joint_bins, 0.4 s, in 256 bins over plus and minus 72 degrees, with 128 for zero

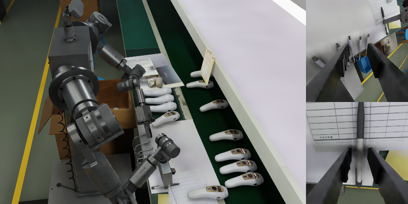R joints 109 -68 -93 -110 18 124 21, 338 -376 21, 8 1 -100, 5 -100 0, 26. L joints 41 87 -4 -96 -30 68 -92, 297 -93 107, 15 -63 -76, -35 -76 56, 28. Camera 103 -1553 1337, 12 82 -56, 99 -14 0

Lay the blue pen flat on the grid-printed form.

128 129 128 128 129 128 129 0 128 128 128 128 128 128 128 72
